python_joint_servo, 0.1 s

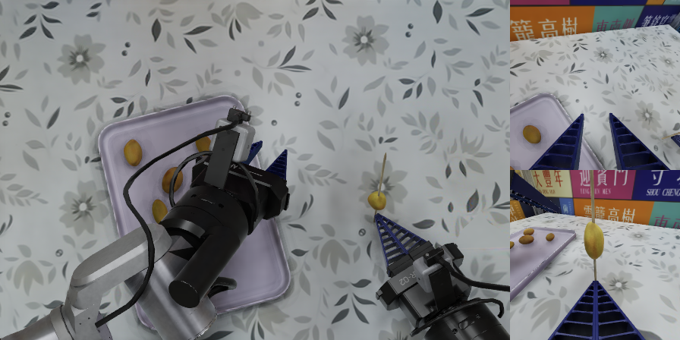R joints 14 -29 24 -93 13 -19 -62, 349 -149 51, 85 49 -19, 50 -87 0, 2. L joints -27 34 -48 -111 3 48 37, 434 -3 114, 70 -45 -55, -41 -89 20, 34. Camera 134 28 1151, 26 -1 -97, -3 -100 0
right.servo_j([0.242, -0.512, 0.417, -1.625, 0.229, -0.332, -1.087])
right.gripper.move(0.002)
left.servo_j([-0.474, 0.585, -0.841, -1.941, 0.056, 0.842, 0.640])
left.gripper.move(0.034)

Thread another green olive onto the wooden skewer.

right.gripper.move(0.000)
left.servo_j([-0.514, 0.524, -0.784, -1.926, 0.108, 1.031, 0.620])
left.gripper.move(0.036)
